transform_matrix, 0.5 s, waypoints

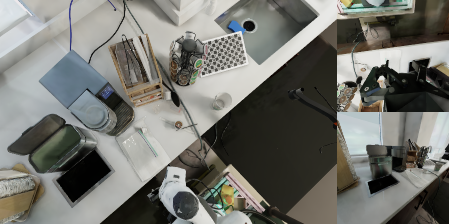R 313 48 256, 15 14 -98, 13 98 16, 82. Camera 395 -52 1188, 14 -13 -98, -66 -75 1
matrix: -0.980 0.130 0.153 0.313 0.152 0.979 0.137 0.048 -0.132 0.157 -0.979 0.256; gripper: 0.082

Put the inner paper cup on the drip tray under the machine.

matrix: -0.959 0.165 0.228 0.321 0.196 0.973 0.121 -0.027 -0.202 0.161 -0.966 0.245; gripper: 0.077
